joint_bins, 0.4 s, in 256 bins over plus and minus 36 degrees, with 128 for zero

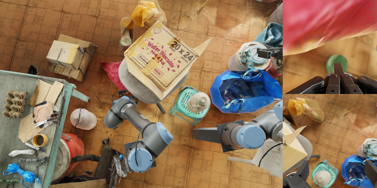R joints -73 -53 -111 -77 82 15, 371 -346 1246, 49 0 -87, -1 -100 0, 87. L joints -54 -229 -41 -4 56 32, 470 264 52, 29 -49 -82, -2 -86 51, 0. Camera 148 244 2105, 16 -3 -99, -20 -98 0

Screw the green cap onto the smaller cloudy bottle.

128 128 128 128 128 128 254 128 126 131 126 124 122 0
